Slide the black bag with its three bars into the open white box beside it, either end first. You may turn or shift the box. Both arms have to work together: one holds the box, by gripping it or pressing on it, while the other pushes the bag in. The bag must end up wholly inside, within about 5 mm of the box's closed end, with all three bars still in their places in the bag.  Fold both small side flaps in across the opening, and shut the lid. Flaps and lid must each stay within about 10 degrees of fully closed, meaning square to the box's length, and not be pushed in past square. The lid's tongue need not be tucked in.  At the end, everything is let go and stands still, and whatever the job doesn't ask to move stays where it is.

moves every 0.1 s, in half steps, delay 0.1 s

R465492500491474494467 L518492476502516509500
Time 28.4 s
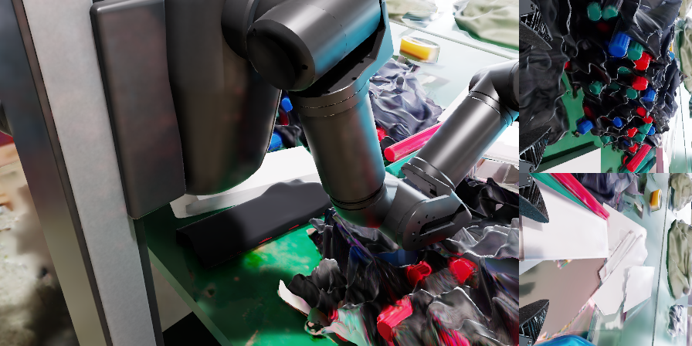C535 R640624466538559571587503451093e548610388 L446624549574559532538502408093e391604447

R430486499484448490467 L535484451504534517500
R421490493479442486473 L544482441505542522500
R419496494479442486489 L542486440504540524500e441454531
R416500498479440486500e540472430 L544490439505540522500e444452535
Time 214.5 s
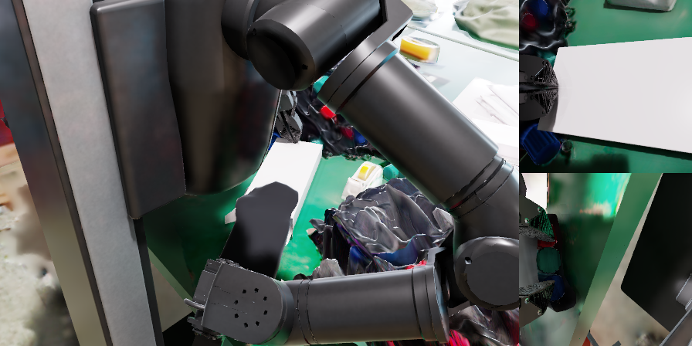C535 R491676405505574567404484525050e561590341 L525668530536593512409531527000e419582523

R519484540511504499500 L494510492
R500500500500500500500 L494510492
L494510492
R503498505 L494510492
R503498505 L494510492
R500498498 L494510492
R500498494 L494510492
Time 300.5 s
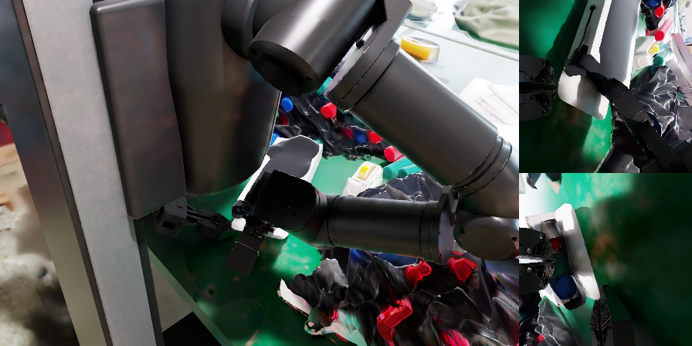C535 R503668458498566575410467527000e570593362 L489678452589545512513501401000e377591472

R504492507
R504492509
R504494507
R504494507
R504494507
R504494507
R504494507
R504494507
R504494507
R505506505 L504500501
R503520503 L506500500
R504528501 L504500501
R502526500
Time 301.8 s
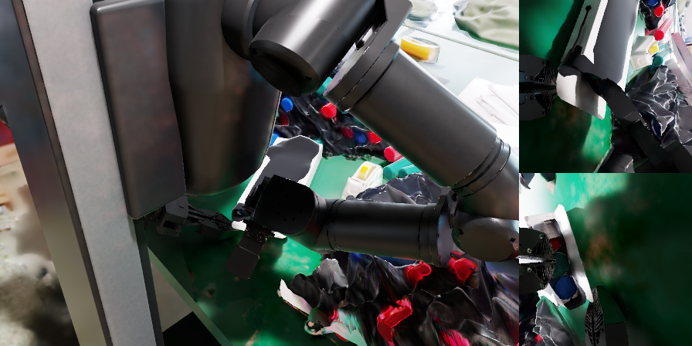C535 R503671457498566575409467527000e569594362 L490677452589544512513501401000e377591472

R500524498
R501522496
R500508484
R499492471
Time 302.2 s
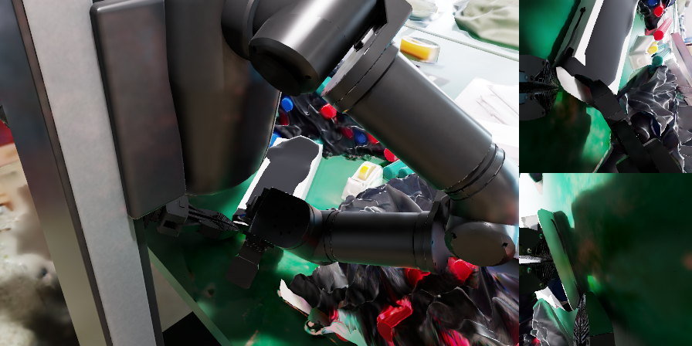C535 R504674457499564577410467526000e568594361 L490677452589544512513501401000e377591472

R497470448
R495456431
R496450419491498502500 L507496504500494500500
R499446415489496503500 L512494509500488500500
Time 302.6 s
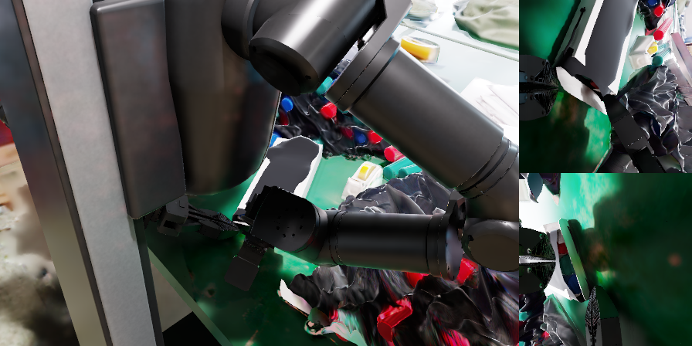C535 R504664447499564577410466527000e570588353 L490677452589545513514501401000e377591471

R499454432489496503540 L517488513500484500500
R497466448491498502540 L519488515500482500500
R495484470496498501540 L518484519500482500500
R495504480496498501540 L513484522500484500500
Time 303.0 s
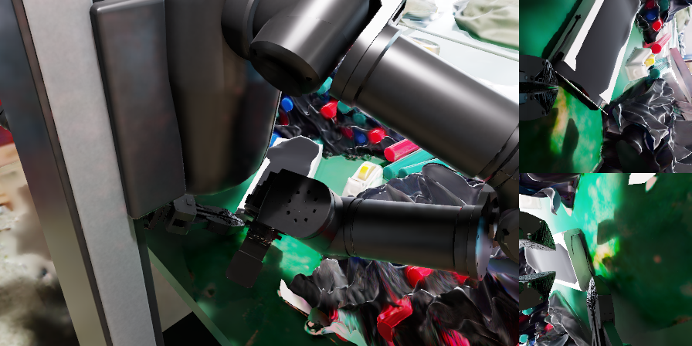C535 R504655438497567574410466526037e572579345 L494675455586545524526502403000e377592468

R497510489496500501532 L507486522500486500500
R497510489496500501521 L505490522500488500500
R495510488496500501509 L503496513
R495508488 L500498506
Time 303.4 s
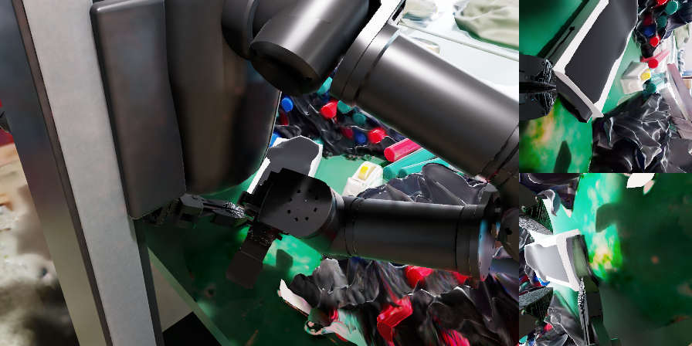C535 R504655438497567574410466526069e572579344 L495673458584545530533501405000e377593466

R496508491 L499500504
R498506493 L501500504
R497504495 L501500504
L499500504
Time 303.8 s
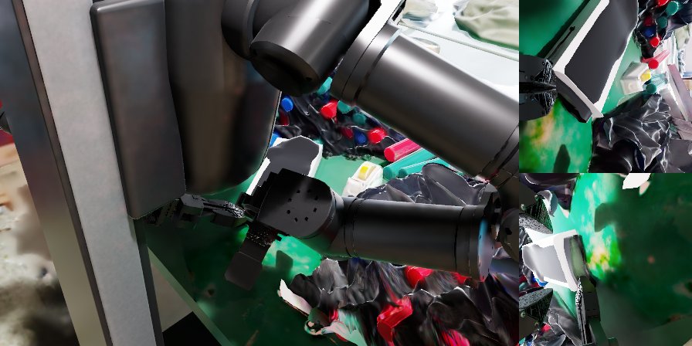C535 R504656437496568573410466527069e573578344 L495673458584545530533501406000e377593466

L499500504
L499500504
L501500504
L499500504
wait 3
R537480534500500500507 L485498492500504500500
R572458567500500500507 L469496482500508500500
R601442597493506496505 L433494479500514500540
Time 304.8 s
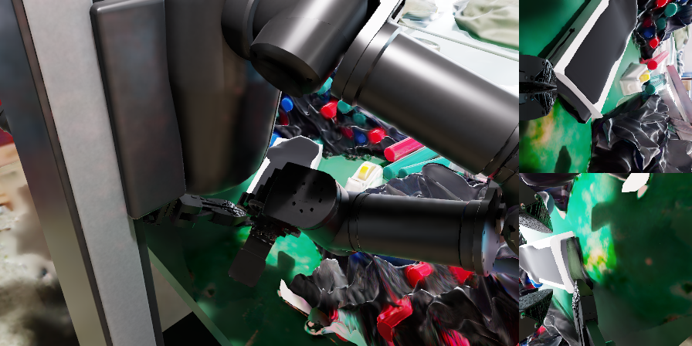C535 R509654441495570571410465527074e575575347 L493671459585544529532502405000e376590468

R601448597481508495500 L406494479498516501540
R599446607479508495500 L405494491499524504540
R601452606479508495500 L421486503499530504540
R607460607479510493500 L456492503500520502533
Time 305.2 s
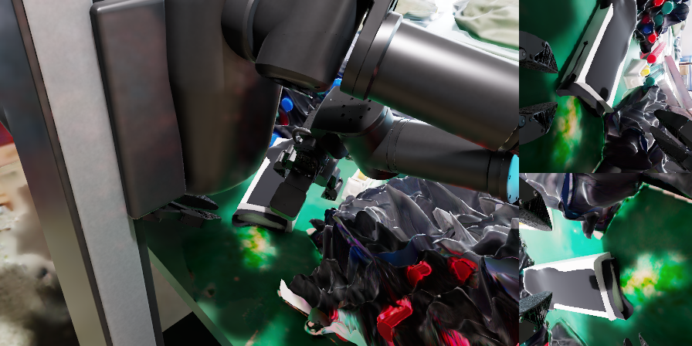C535 R527648457499584555412473539076e584568361 L476669459588544517518502402047e372582476

R610468606477510492500 L485498494500508502523e494486507
R607476607475510494500e516476609 L495502486498502501511e494496490
R608484605474512496500e505480611 L497502489
R594494596474514498500 L499502487
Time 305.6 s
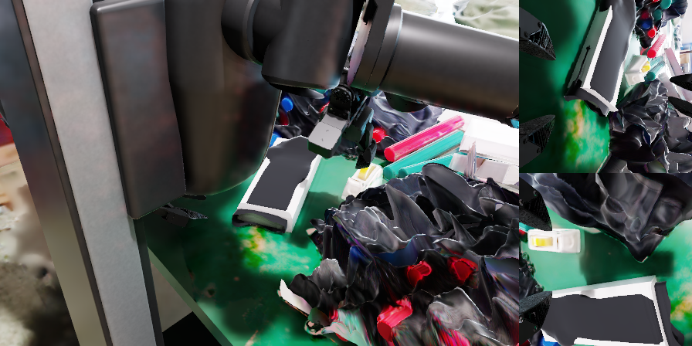C535 R547646475504594535414485550076e587562383 L474668459589544515516502401070e371578481

R587502581472512495500 L499500487
R568508565472512495500 L499500489
R559510554472512497500 L498500493
R532506531484506498500 L499500496
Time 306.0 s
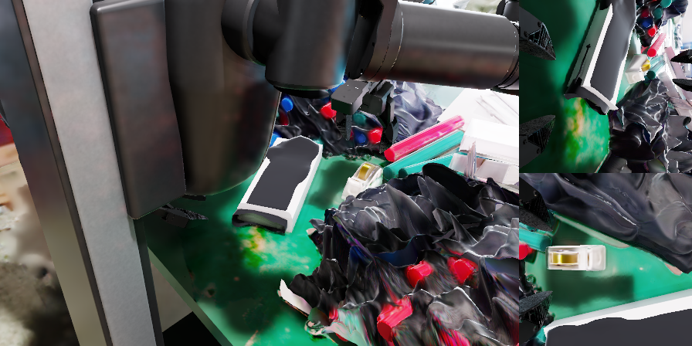C535 R560648488507599513418498558076e585559402 L474668458589544514515502401070e371578480

R517498515
R504500501
R503498503
R503498503
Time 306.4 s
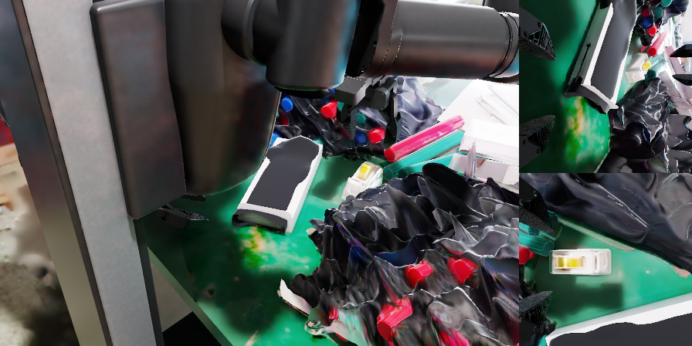C535 R563648489508599512419500559076e582558409 L474668458589544514515501401070e371578480

R503498503
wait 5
R497530503497500503500
R494558507495498505500
R494554500493498502500
R496556499
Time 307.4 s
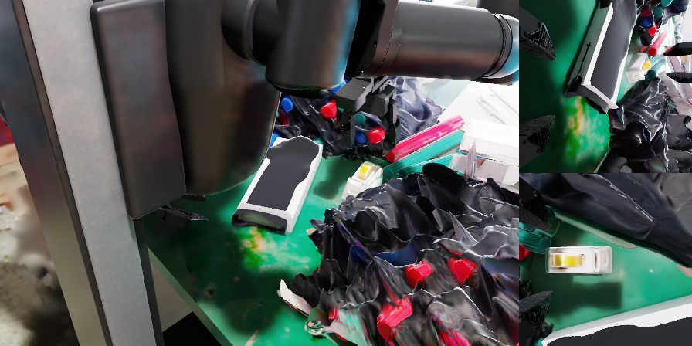C535 R562656491507599509419500558076e580561412 L474668458589544514515501401070e371578480

R500566502
R498552493
R498546493
R500552500
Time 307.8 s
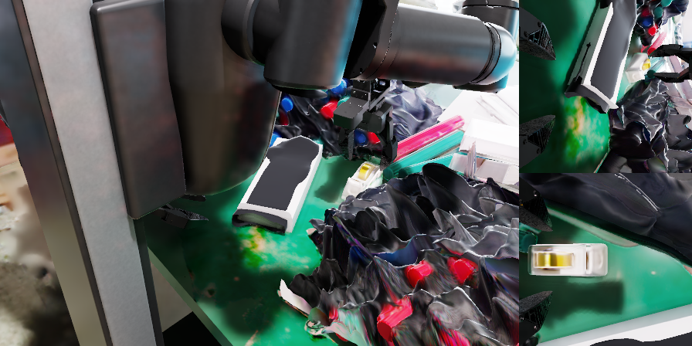C535 R563665492507599510419500558076e577565415 L474668458589544514515501401070e371578480

R497554495
R498542493
R499526498
R497520495
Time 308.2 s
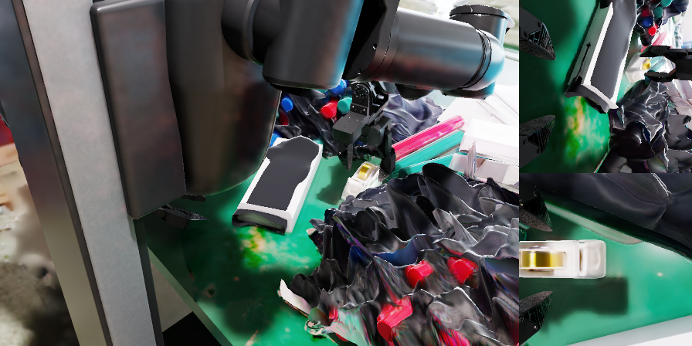C535 R563673492507599509419500558076e575568416 L474668458589544514515501401070e371578480

R497512497500500502466e494514499
R497506495498500501466
R497502497500500502473
R496500499500500502490
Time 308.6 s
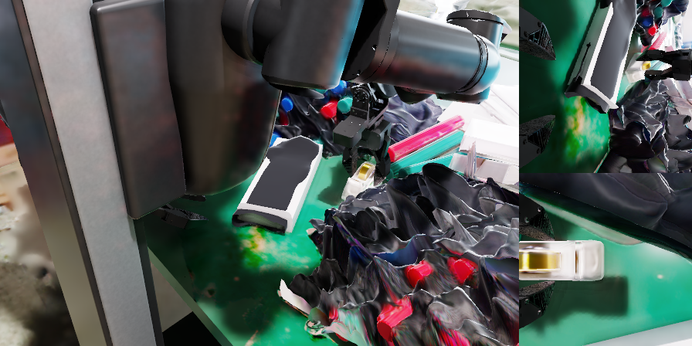C535 R563675492507599509419501558050e574570417 L474668458589544514515501401070e371578480

R494500499500500502493
R496500499500500500493
R496500499500500500492
R496496499
